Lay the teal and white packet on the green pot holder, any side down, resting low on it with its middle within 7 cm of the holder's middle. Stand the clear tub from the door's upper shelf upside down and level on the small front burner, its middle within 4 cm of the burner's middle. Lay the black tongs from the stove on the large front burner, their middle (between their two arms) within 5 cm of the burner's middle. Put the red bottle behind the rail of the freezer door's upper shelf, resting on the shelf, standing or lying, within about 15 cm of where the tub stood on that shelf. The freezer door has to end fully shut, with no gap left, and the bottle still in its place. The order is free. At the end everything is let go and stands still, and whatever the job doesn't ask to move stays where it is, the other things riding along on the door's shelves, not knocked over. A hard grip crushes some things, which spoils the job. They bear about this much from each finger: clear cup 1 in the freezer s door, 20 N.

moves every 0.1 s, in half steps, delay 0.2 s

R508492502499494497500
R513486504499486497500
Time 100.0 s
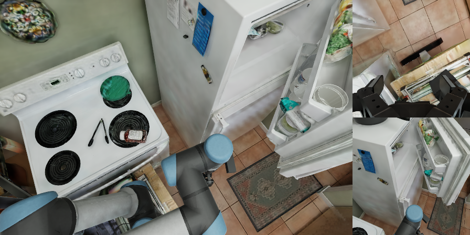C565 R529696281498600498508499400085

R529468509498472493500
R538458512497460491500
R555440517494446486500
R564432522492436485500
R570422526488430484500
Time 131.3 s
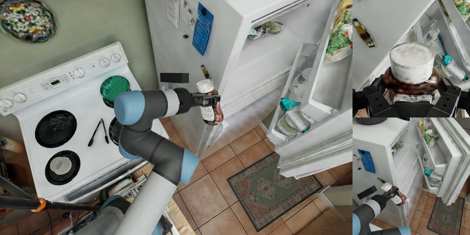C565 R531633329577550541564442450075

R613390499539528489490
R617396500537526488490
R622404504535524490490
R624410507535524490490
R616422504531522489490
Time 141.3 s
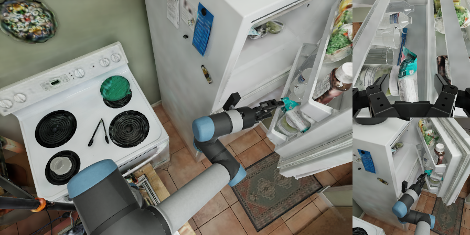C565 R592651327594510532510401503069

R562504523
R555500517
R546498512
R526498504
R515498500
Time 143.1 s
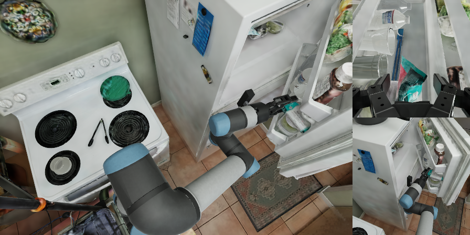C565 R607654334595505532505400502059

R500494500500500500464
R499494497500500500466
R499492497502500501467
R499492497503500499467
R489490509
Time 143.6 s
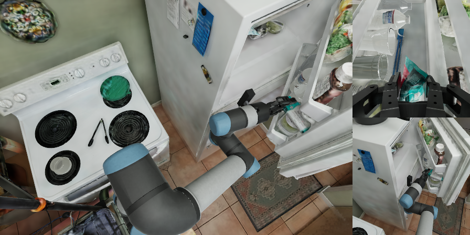C565 R607654334595506532506400502033

R477488520
R450488533
R430490537499498502490
R407492511498492506490
R398494483495488509490
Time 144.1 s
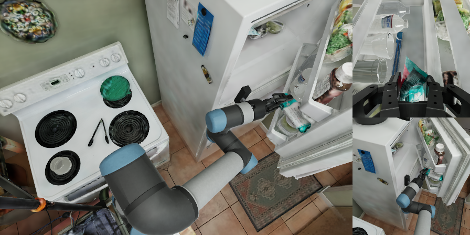C565 R602652337595506532505400502033

R385496444494482513490
R378498427493478517490
R366506432490472518490
R360512453490470518490
R359526496488466513490
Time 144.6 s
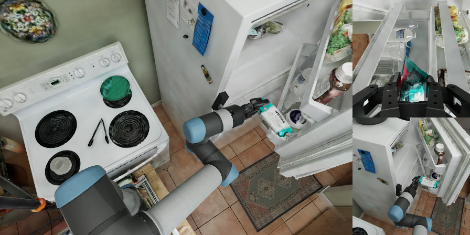C565 R578652329589516542514401507033

R359534523486466512490
R360544547482464509490
R357546550482464509490
R357548548482462509490
R357548544482462509490
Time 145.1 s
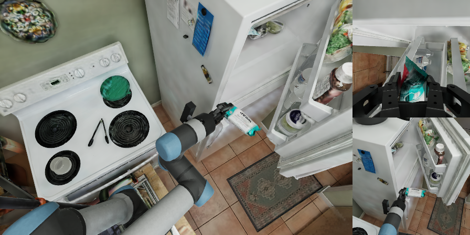C565 R547658331574530561521405523033

R354550539482462509490
R353552536483462507490
R353550536483460507490
R353550536483458507490
R354548541481458507490
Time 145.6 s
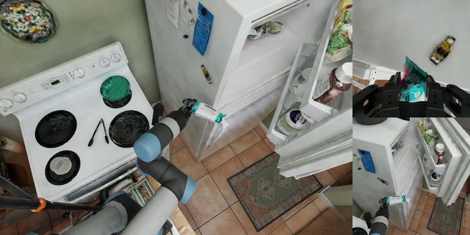C565 R516669340551544574517411541033

R354546545481458507490
R358542555481458507490
R362540562482458505490
R367538572482462503490
R371538580483464501490
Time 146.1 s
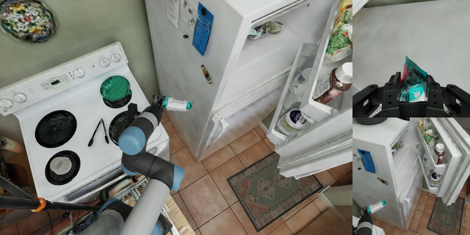C565 R484679350524557579506418558033

R377538588485466502490
R380542591485468502490
R384546592487472500490
R386550592487474500490
R389556589490476499490
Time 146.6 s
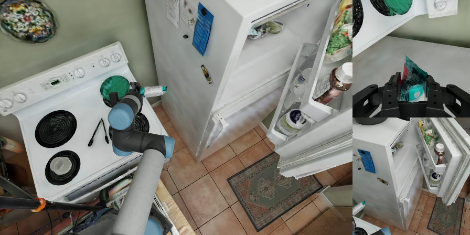C565 R457688369502567574490426567033

R391560590490476499490
R391570583492478500490
R391572582492480500490
R389580575492482498490
R388582572492482498490
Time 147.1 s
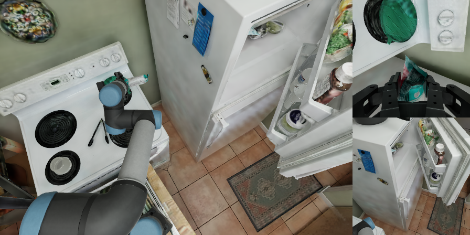C565 R433702389490573568478432570033

R389590562492482498490
R390590558492484498490
R390596550494484498490
R391598548494486498490
R406598546494488498490
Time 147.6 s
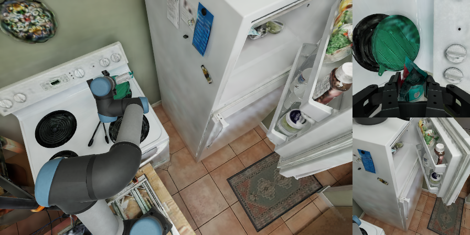C565 R409721404483577561467437570033

R418592550497490497490
R442588553499494497490
R454586555
R471576547
R478570537
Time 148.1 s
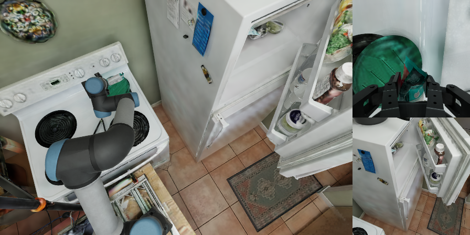C565 R392741416480579558461440570033

R488554519
R491546508
R494524498
R494512498
R495502496
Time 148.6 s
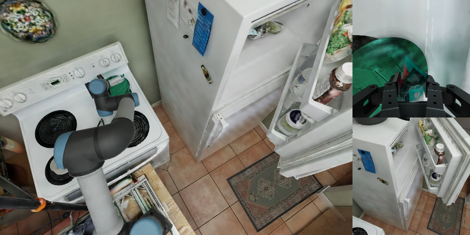C565 R389754422480579558461440570033

R495502496
R495502496
R494502498
R496502499
hold
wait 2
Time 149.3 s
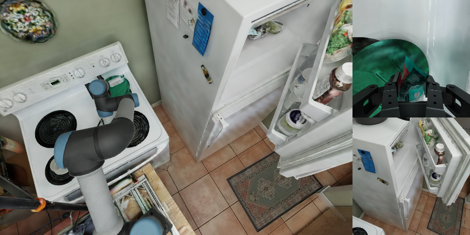C565 R389755422480579558461440569033

R498500499500498500523
R501500498500498500523
R501500498500498500523
R503500499499500502516
R505482491
R508466481
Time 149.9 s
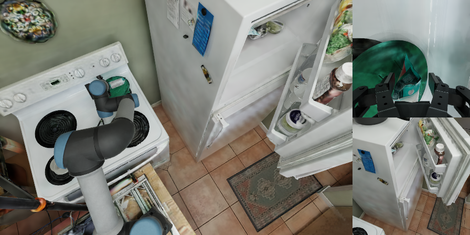C565 R388755421479579557460440569054

R514442469499500497500
R516432461
R510432459494494494500
R500440460488488492500
R487448454477474487500
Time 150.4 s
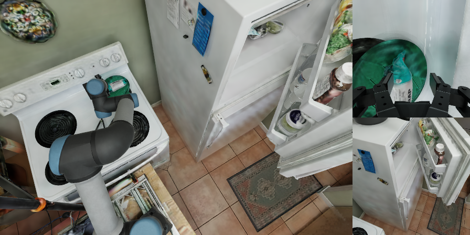C565 R390746416480580556460441570056

R479450445470466482500
R472454422460454479500
R471458405456450478500
R472474380451444481500
R476488373453444483500
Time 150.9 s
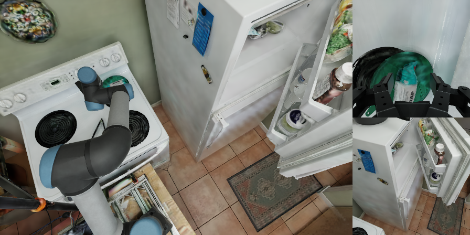C565 R387737402480593532437463569056

R482504369453446490500
R484510374454448494500
R487512385459456498500
R489510398465460500500
R494508419470470501500
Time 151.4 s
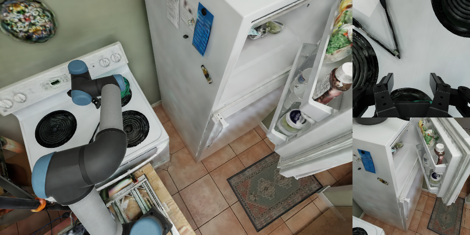C565 R383738374486598488411493544056

R494504431474474502500
R496502451483484501500
R497504463487486500500
R497502482494494500500
R497500491
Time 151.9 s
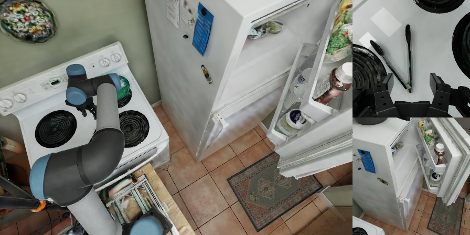C565 R382740358491593465403500526056

hold
hold
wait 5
R499512491500498500495
R497528482500496500495
R494556467500494500484
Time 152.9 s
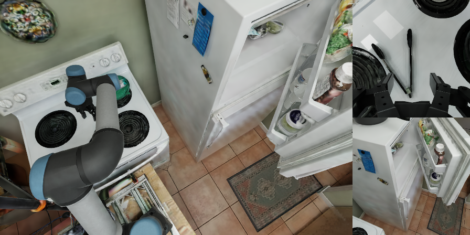C565 R382740356491593463403500524056

R492574458500494500489
R492578458500494500484
R492572464500496500494
R494566471500498500495
R496566474
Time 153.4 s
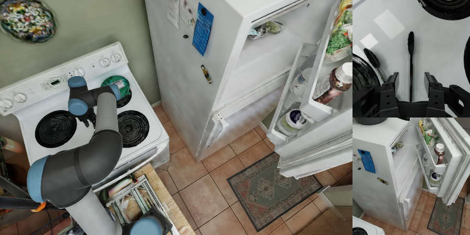C565 R380753348492593463402500520037

R498554480
R497546482
R499528489
R500518494
R500508500
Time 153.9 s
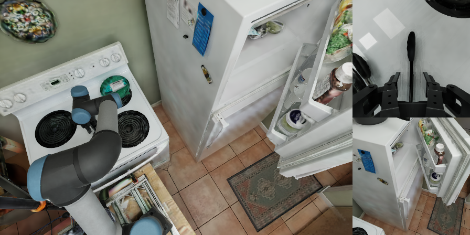C565 R379764344492593463402500519034

R500508500
R500504500
hold
hold
hold
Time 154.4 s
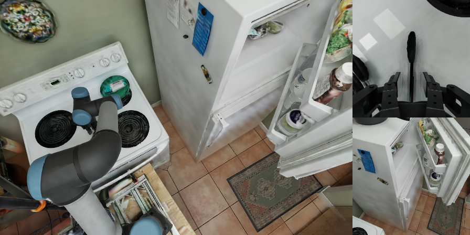C565 R379765343493593463402500519034

R500500500500500500466
R500500500500500500466
R500498500500500500467
R500498500500500500483
R500498500500500500494
R499498502500500500494
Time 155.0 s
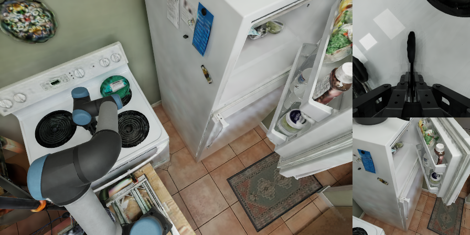C565 R379765343493593463402500519006

R499480502500500500494
R500464500
R510442503
R517432505502504501494
R551442518502512501494
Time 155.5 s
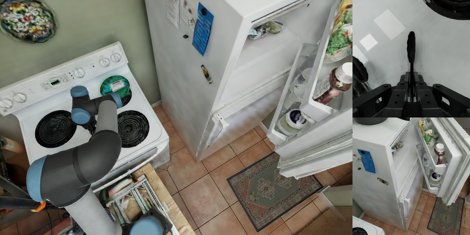C565 R379762343493592462402500519006

R580460527502520501494
R617482536500528500494
R632490539500532500494
R634496539500532500494
R626494539502530501494
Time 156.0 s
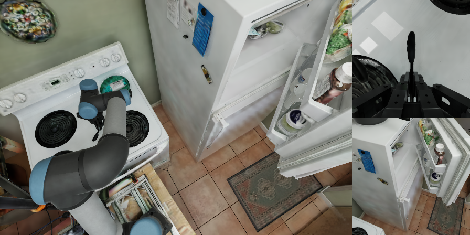C565 R394753348488592464405500531006

R603500532502524501494
R590508526502520501494
R556530515500512500494
R535544509500508500494
R512548502
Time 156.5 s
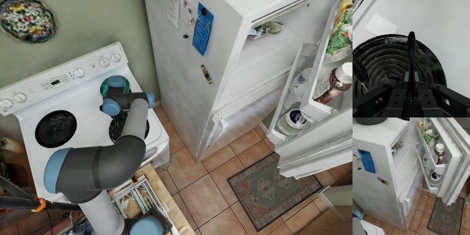C565 R418754355481593467413500549006

R508542500
R504524499
R504512499
R504502499
R504502499
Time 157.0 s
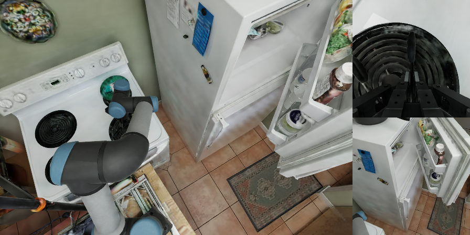C565 R420762356481593468414500551006

R504502499
hold
hold
hold
hold
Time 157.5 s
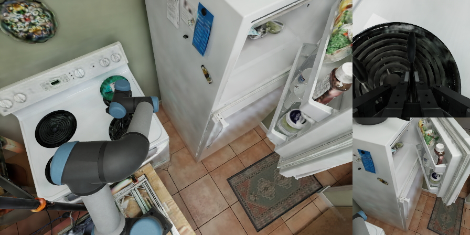C565 R421762356480593468414500551006

R500500500500500500524
R500498500500500500524
R500498500500500500524
R500498500500500500513
R500480500
R500460500
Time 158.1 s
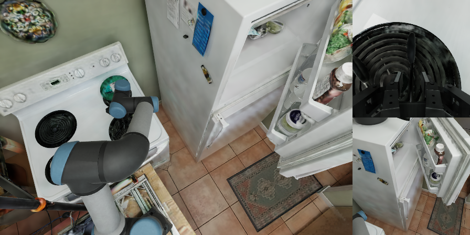C565 R421762356480593468414500551029

R502426501
R506404502502502501500
R531396501506512502500
R556402501510520503500
R599418497515532507500
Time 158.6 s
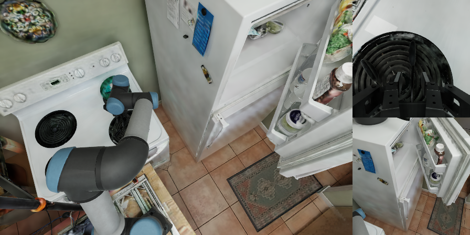C565 R422750355480592468415500552030

R624426492519540508500
R646434482522548509500
R647434476525550508500
R648440468525552508500
R646442461525554506500
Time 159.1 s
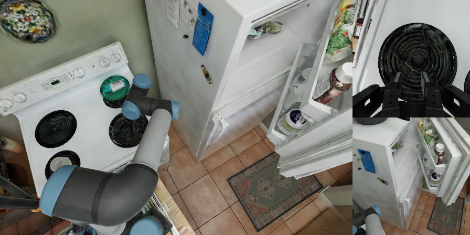C565 R446734353469594486433488573030

R646448453528554504500
R646450447529556503500
R647456443530556503500
R647458438529556501500
R647460437530554499500
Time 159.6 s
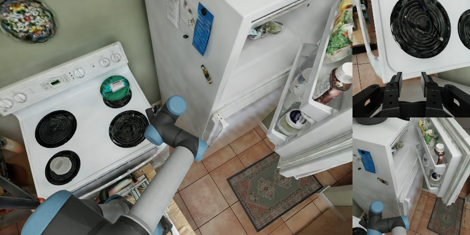C565 R479722343466592520468469590030

R647462437528552496500
R647462438527550494490
R647464438525548493490
R647462437521544492470
R649462437519540491480
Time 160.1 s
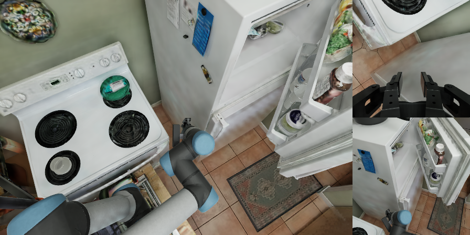C565 R513714329483584551505449586025

R647460437518534491481
R645460436516532490500
R645460432514528490500
R645458430511526491500
R644460425509522490500
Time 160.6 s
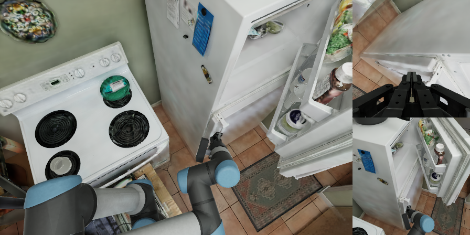C565 R546706315505576564524437573001

R644460425507522492499
R640462418507520490499
R639462415507518492499
R635466408505516491499
R634470405504516493499
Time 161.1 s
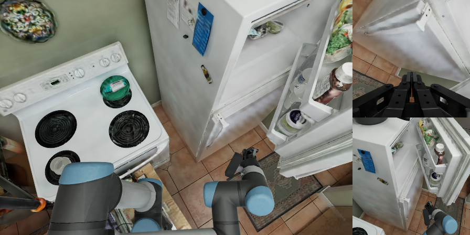C565 R581697296523570567532429563001

R628474397505516491499
R627474395505516491499
R620478388502514492499
R617480385502514492499
R612484403502512492499
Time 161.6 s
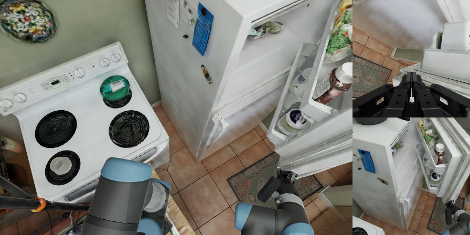C565 R607692275534567566535426557001

R609484425502510492499
R601484479501506496499
R594484514501506498499
R577484557
R564486570
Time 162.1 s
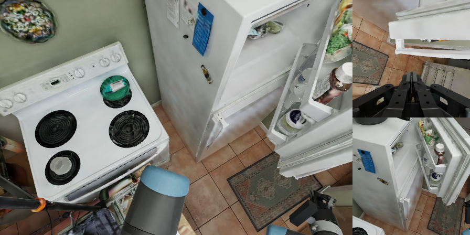C565 R631689259542564564536424553001

R524490572
R493492565
R459496550
R447494542
R436496537501502498499
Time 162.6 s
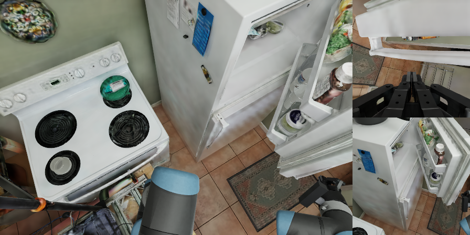C565 R638687272543564563537424553001

R431494540501504498499
R418496548501508498499
R408496555498508499499
R399496563498508499499
R400494566500508500499
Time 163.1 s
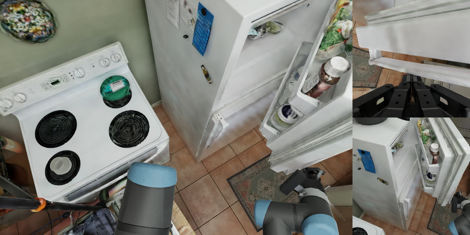C565 R624687281546564562539423551001

R402496568500508500499
R403496571500510500499
R404496573500508500499
R406496576501510498499
R409496579501508498499
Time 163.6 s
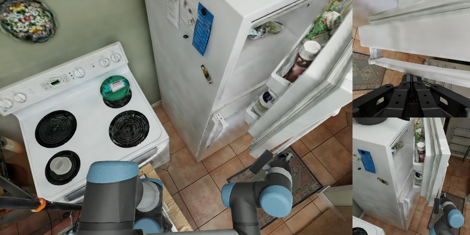C565 R602687295550565558543424549001

R410496581501510498499
R414496582500508500499
R415498585500508500499
R417498585500508500499
R419498588500508500499
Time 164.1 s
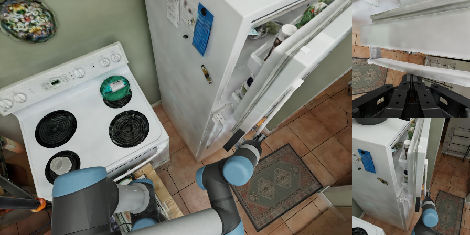C565 R583687312554564554546423545001

R429498583500508500499
R437498577500506500499
R455498557501506498499
R466496542
R483496522
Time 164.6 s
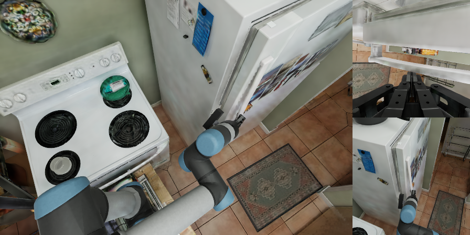C565 R568687329558565550549424542001

R492494512
R499496504
R499496504
R499496504
R499496504
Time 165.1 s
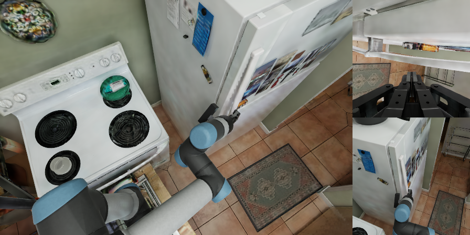C565 R565687333559564549549423542001

R499498504
hold
hold
hold
R496498484500500500514
R494498467500500500514
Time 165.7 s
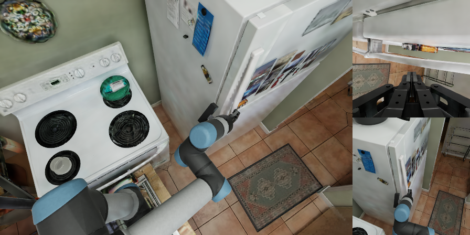C565 R564687333559564550549423542001

R489500434500500500540
R485502414499500502535
R485502407499502502540
R484502416500502500540
R490502436500500500540
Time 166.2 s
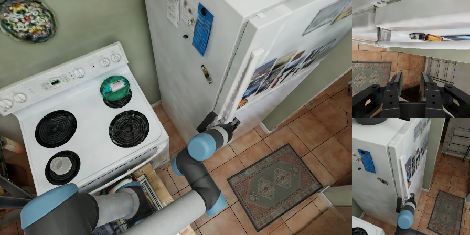C565 R562686322558564550549423542035

R492504451500500500531
R497504476499500502519
R497506489500502500506
R499504496
R499504496
